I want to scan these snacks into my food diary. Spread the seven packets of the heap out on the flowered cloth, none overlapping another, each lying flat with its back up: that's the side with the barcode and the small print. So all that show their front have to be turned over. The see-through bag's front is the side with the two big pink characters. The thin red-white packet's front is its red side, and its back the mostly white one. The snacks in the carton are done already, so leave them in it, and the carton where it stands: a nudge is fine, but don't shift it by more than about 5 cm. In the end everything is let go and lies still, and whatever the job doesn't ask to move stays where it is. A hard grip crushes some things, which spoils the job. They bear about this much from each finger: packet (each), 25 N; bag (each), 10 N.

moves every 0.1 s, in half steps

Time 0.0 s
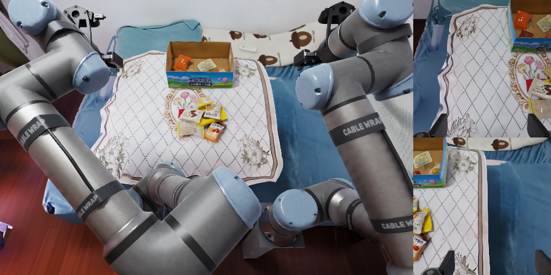C557 R581626396499587548600501499088 L419625396496587550600504501088

R499510502496498507460 L497510500496500492460
R500520503495498516460 L493518502494502485460
R499544507487494535460 L486542504486504463460
R500564510480490553490 L481560508480506445490
R500586513475488572460 L474580510473510426460
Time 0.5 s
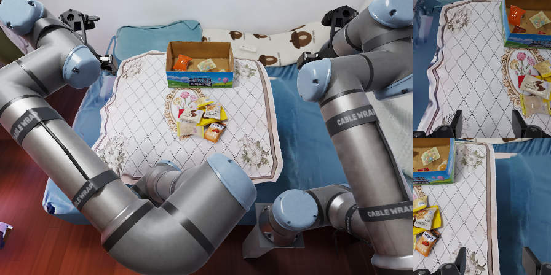C557 R580631397488589544599513501058 L418630396508589545600491500053

R500600516470486587460 L468594510468510412462
R502602517469486591469 L467598512468510407473
R503600518470486594473 L466596511468510407473
R503582515477488579477 L471580510474508422486
R506566512481492564489 L477564507478506435500
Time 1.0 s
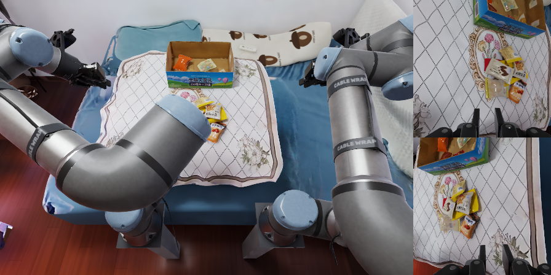C557 R580646399447580527584555503021 L414644398550582529586448500020

R504544508487496544500 L483540505486504457500
R503526505491498526500 L490524502490502474500
R503514503496498515500 L493512502496502486500
R502508501498498506500 L496506502498502493500
hold
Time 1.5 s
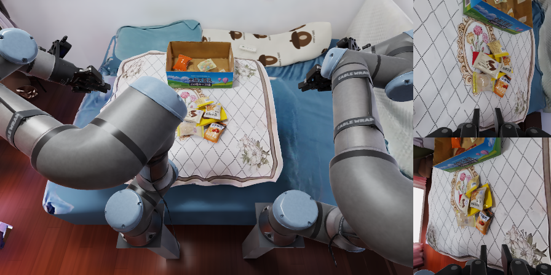C557 R580650399435573522575566501020 L412648398562575524577436502020

hold
hold
hold
hold
hold
hold
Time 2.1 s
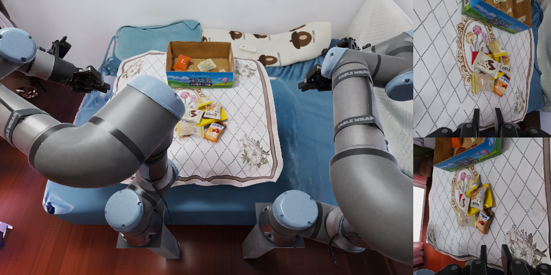C557 R581650400435572522575567502020 L412648398562575523577436501020

L513508506493496499540
L525518513486492499540
L557544528468484495540
L585566544452476492540
L614592560437468492540
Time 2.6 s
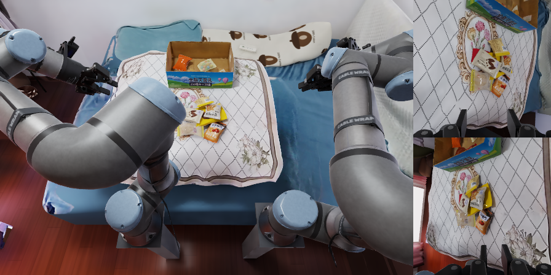C557 R581650400435573522575566502020 L417652402562576519575435513055

L636608570424462495532
L651620577417456497521
L659626581413454502520
L663630582413450509507
L665630583412450513500
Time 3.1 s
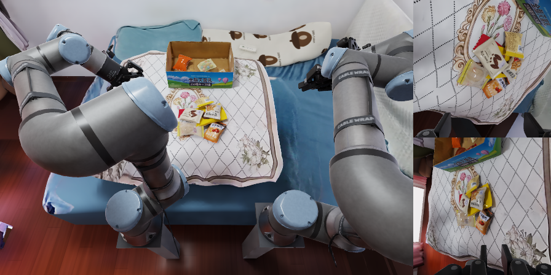C557 R581650400435573522575566502020 L439669413561579500567449554081

L666632584415448519500
L666630584416448524500
L659626581423450528500
L651620577429452530500
L624600563443460529500
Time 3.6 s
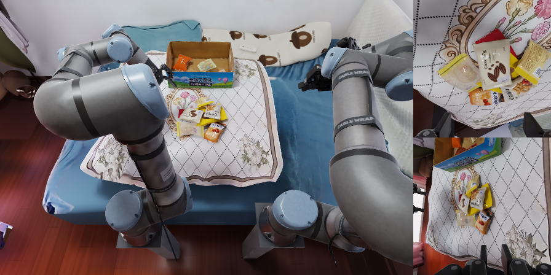C557 R581650400435573522575566502020 L462688426554582480552486584081

L602580549455468523500
L569554533470478517500
L543534520481486510500
L522518511491492505500
L512510504496496502500
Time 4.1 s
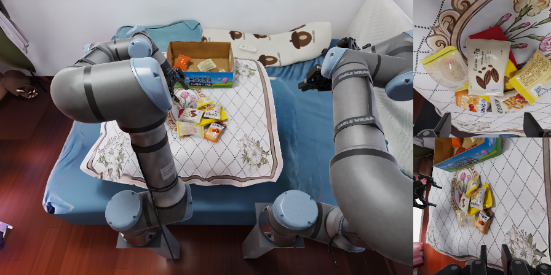C557 R581650400435573522575567502020 L472696431550582474542503591081

L506504502
L504502501
hold
hold
hold
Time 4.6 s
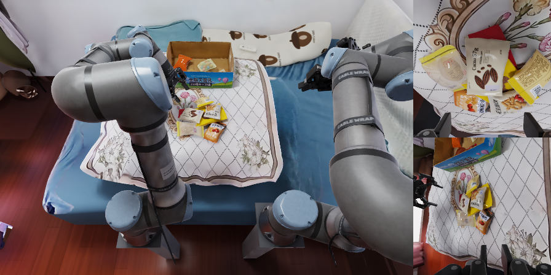C557 R581650400435573522575567502020 L473696431550582474542504591081

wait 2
L500520497496502492500
L501540496491500485500
L502586491484500466500
L506626487476500450500
L510646485475500446500
L515654481475498449500
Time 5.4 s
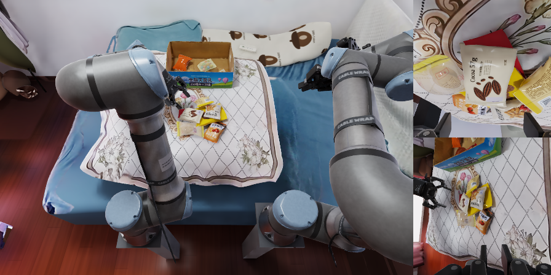C557 R581650400435573522575567502020 L474710430564570467543504590081

L517628483482498462500
L517600485489498476500
L512566489493498487500
L508540494498500493500
L503520497
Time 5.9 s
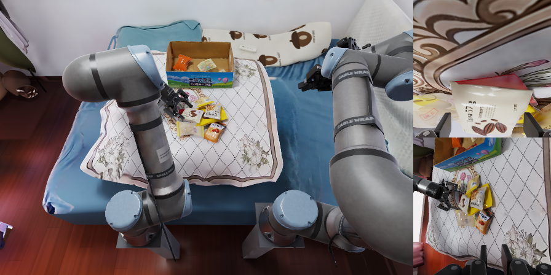C557 R581650400435573522575567502020 L476724428572559463543504590081

L501510498
L500504500
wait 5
L501500498
hold
L504500498
L505500497
L508500496
L508500496
L509500495
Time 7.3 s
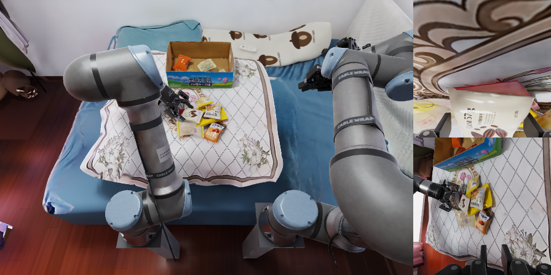C557 R581650400435573522575567502020 L477725427573558463543504590081

L507498498
L507498498
L507498498
L508498496
L510498498
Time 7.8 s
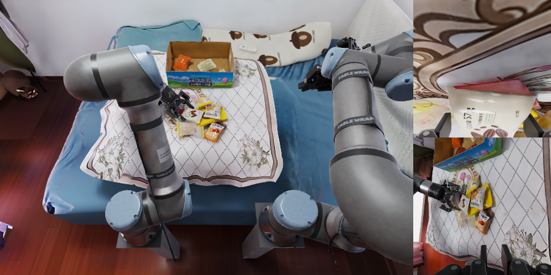C557 R581650400435573522575567502020 L478725427573558463543504590081

L510498498
L510498498
L510498498
L508498496
L508498496
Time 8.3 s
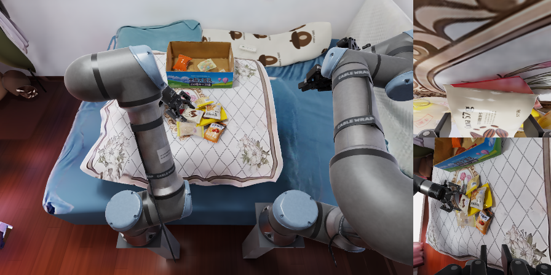C557 R581650400435573522575567502020 L479725426573558463543504590081

L508500496
L510500498
L511500496
L511498496
L511498496
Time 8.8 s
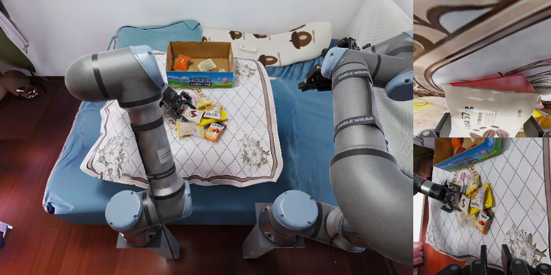C557 R581650400435573522575567502020 L480726426573558463543504590081

L507498498
L507498498
L507498498
L507498498
L504498498
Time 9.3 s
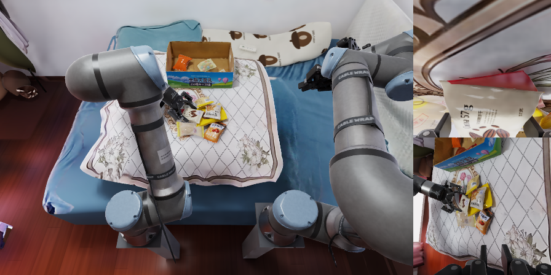C557 R581650400435573522575567502020 L481725425573558463543504590081

hold
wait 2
L500500500498500499491
L500500500497498500491
L500500500497498500491
hold
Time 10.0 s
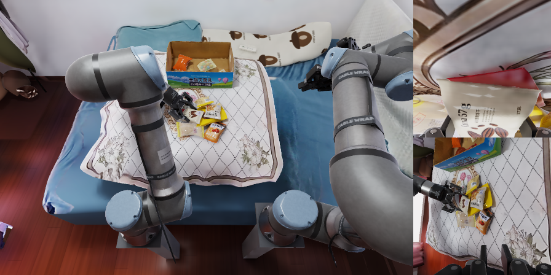C557 R581650400435573522575567502020 L482725425573558463543504590072

hold
hold
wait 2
L500492500
L500482500
L500460500
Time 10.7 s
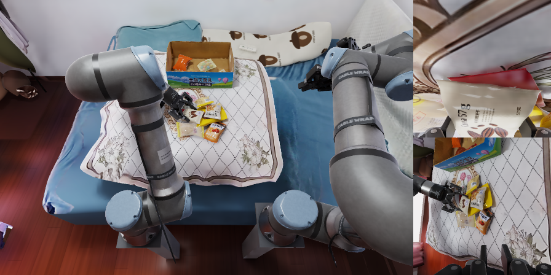C557 R581650400435573522575567502020 L482725425573558463542505591072

L500440500
L499436502
L500440500
L500456500
L500470500
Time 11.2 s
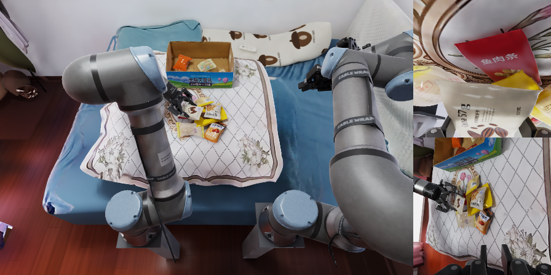C557 R581650400435573522575567502020 L482717425573558463542505591072

L500482500
L500490500
L500494500
hold
hold
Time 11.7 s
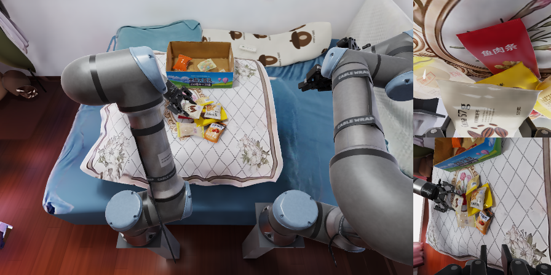C557 R581650400435573522575567502020 L482715425573558463542505591072

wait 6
L494496501493496502500
L487490500485492506500
L470476502467482515500
L453462503451472522500
L438454503432462530500
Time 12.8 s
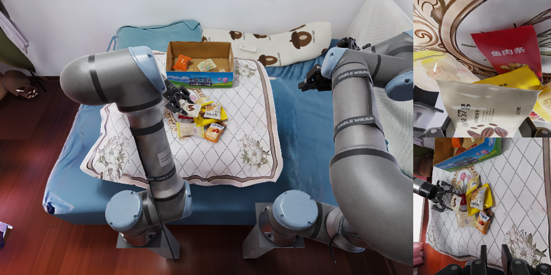C557 R581650400435573522575567502020 L479713425572557461536517592072

L427448505418456537500
L418452505410452540500
L415456506405450544500
L412464506402450547500
L411470505401450548500
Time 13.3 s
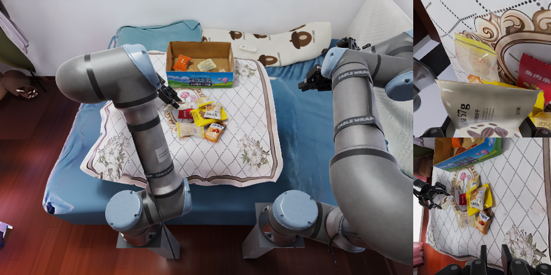C557 R581650400435573522575567502020 L467706426571553453506562579072

L410478506401450551500
L408482505401452551500
L408488505401454551500
L408490505400456553500
L408492505402458554500
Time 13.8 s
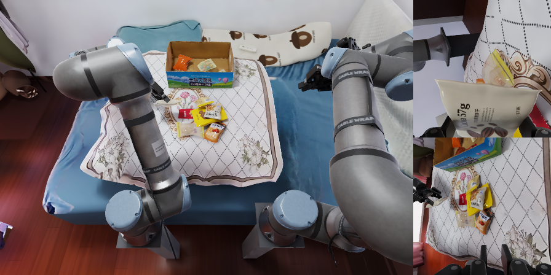C557 R581650400435573522575567502020 L453704427571545446471589536072

L408494505400460556500
L408496505400462556500
L408496505399462557500
L405496505401464558500
L405496505399466560500
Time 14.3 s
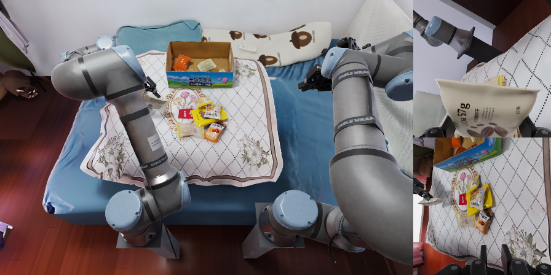C557 R581650400435573522575567502020 L440704427571536439443580481072

L405496505399470560500
L405496505398472561500
L405494505398474561500
L405492505398478561500
L412496506408480556500
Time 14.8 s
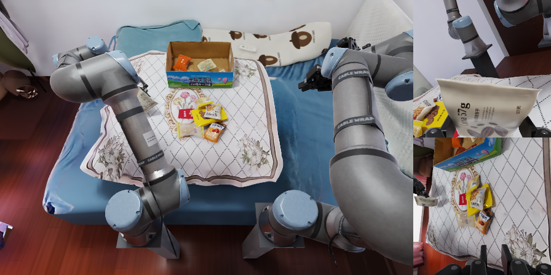C557 R581650400435573522575567502020 L425703428570524433430538440072

L421502505417484551500
L441514503437488539500
L456526503456492529500
L473530501473496517500
L484530500484498510500
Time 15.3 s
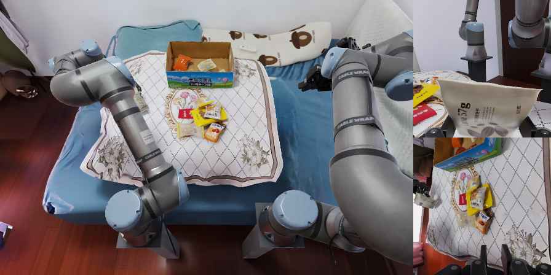C557 R581650400435573522575567502020 L417706429570516431430503429072

L492522501492500504500
L497512500
L497506500
hold
hold
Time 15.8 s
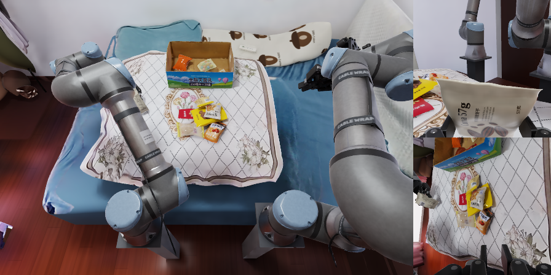C557 R581650400435573522575567502020 L416708429570515431430501429072

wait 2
L499500502500500503506
L497500503500500503506
L490508510506500508506
L482514519513500513506
L470524530522500521500
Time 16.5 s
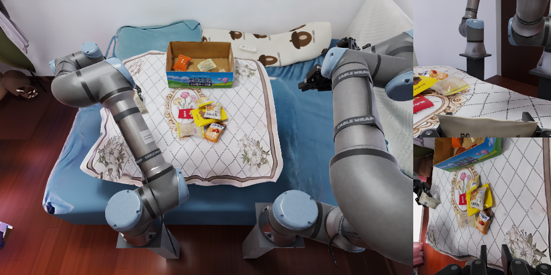C557 R581650400435573522575567502020 L415709430570518431430500429078

L460528540528500528500
L456534544535500533509
L455536546536500538510
L451534550536500535509
L446530554533500532509
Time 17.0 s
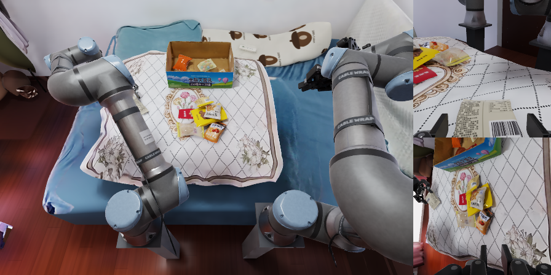C557 R581650400435573522575567502020 L409714436565541436429500429087

L437518562527500527500
L429506571522500521500
L429472571519500518500
L433444567517500517500
L448428551516500515500
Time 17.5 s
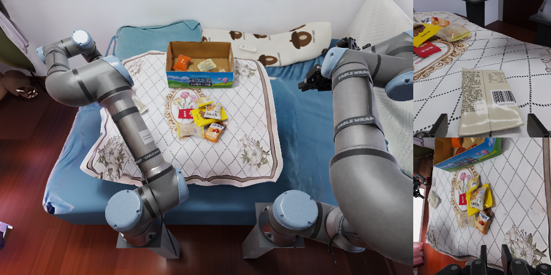C557 R581650400435573522575567502020 L399713446559555441429500429087

L461420538514500514500
L475438524510500510500
L486454514506500508500
L491470508
L496482505
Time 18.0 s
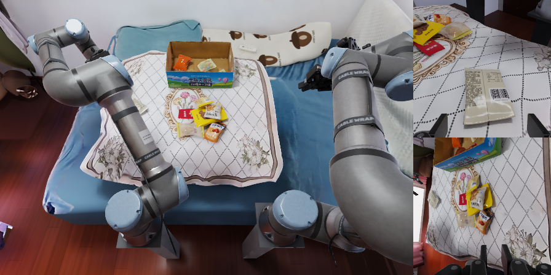C557 R581650400435573522575567502020 L395705450556561444429500429087

L499490502
L499492502
L500496500
hold
hold
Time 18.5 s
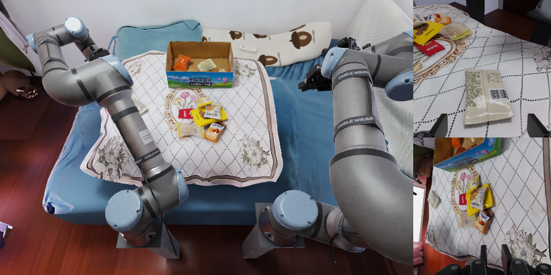C557 R581650400435573522575567502020 L395704450556561444429500429087

hold
hold
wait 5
L517498498504504501493
L534496497509508505493
L577492488518520512493
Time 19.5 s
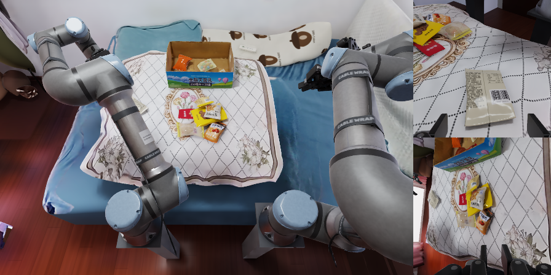C557 R581650400435573522575567502020 L397704450555562444429500430084

L615486483528530520490
L655484474537540528500
L685480470544548531500
L704480465550552533500
L714478463553554533500
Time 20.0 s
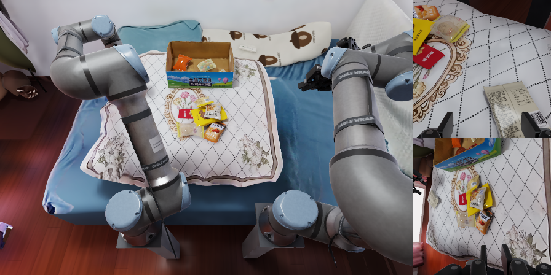C557 R581650400435573522575567502020 L419702446534579449416502446077

L719478462557554531500
L722476462560554528500
L724476463559554525500
L724474463562554522500
L725474464563552521500
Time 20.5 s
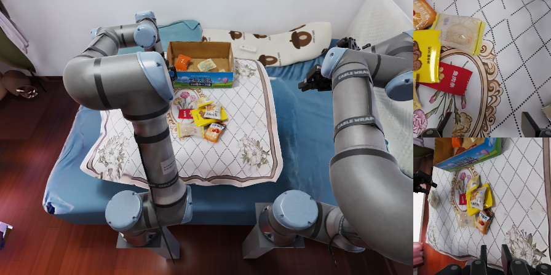C557 R581650400435573522575567502020 L452699441509595469404501473077

L725474464564552516500
L727474466564550513500
L728474464566550510500
L718474466563546508500
L708474466560544505500
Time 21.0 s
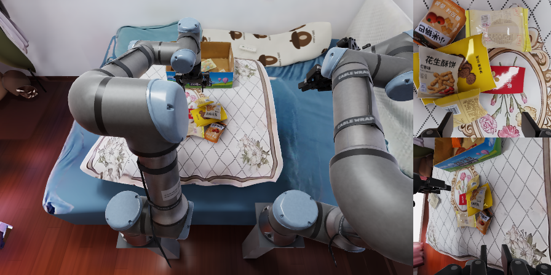C557 R581650400435573522575567502020 L486695437498600502400498499077

L672478473550536502500
L637480478538528500500
L592486485527518499500
L554490490516510500500
L531494494508506499500
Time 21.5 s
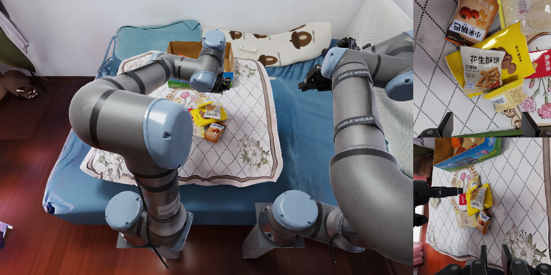C557 R581650400435573522575567502020 L505693434499598521401497512077

L515496497
L507498498
hold
hold
hold
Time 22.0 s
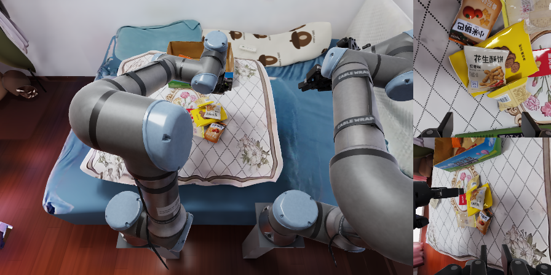C557 R581650400435573522575567502020 L506693433500598522401497513077

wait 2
L499512502508500499500
L499522502517500498500
L497550500539502496500
L497572500558502493500
L496592499572502491500
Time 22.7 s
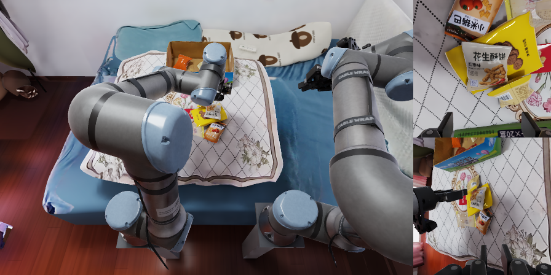C557 R581650400435573522575567502020 L506698434501594535401496513077

L494604498579504489500
L492606494567502490500
L492604494553502492500
L492586491536502493500
L494568492523502498500
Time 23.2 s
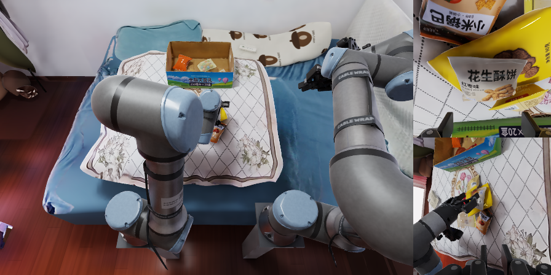C557 R581650400435573522575567502020 L506713434506578563401497513077

L497546495511500499500
L498528496
L498516499
L498510499
L498506499
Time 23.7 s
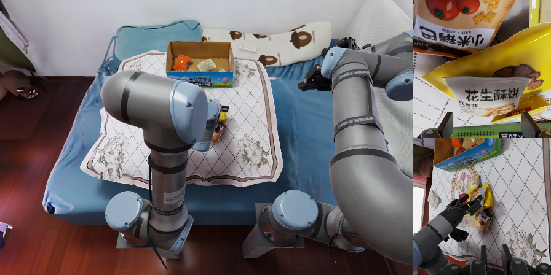C557 R581650400435573522575567502020 L505717433506575566401496513077

L500504500
hold
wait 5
L500502500
L500504500
L498506499
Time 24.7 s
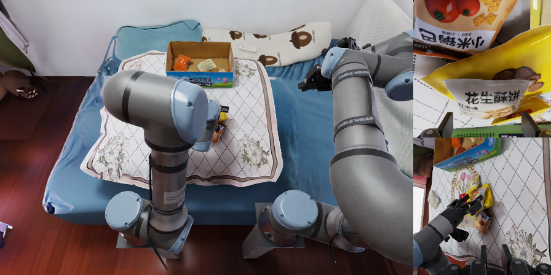C557 R581650400435573522575567502020 L505717433506575565401497513077

L498508499
L498508499
L498508499
L498508499
L498508499
